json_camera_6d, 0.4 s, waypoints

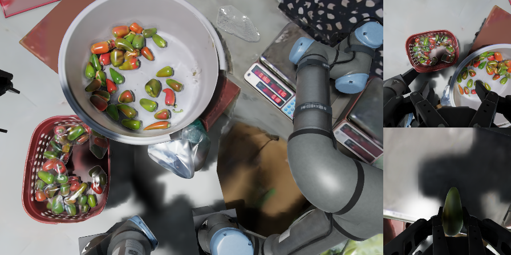R 468 -198 1044, -10 19 98, 89 46 0, 38. L -420 -38 622, -7 15 99, 20 -97 16, 88. Camera 1290, 9 -18 -98
{"right": {"position": [0.468, -0.198, 1.044], "rotation": [0.454, -0.866, 0.212, 0.886, 0.464, -0.002], "gripper": 0.038}, "left": {"position": [-0.420, -0.038, 0.622], "rotation": [-0.976, -0.214, -0.040, 0.205, -0.965, 0.162], "gripper": 0.088}}

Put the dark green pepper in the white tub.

{"right": {"position": [0.470, -0.201, 1.031], "rotation": [0.454, -0.867, 0.207, 0.886, 0.464, -0.002], "gripper": 0.000}, "left": {"position": [-0.420, -0.038, 0.622], "rotation": [-0.976, -0.212, -0.040, 0.203, -0.966, 0.162], "gripper": 0.087}}
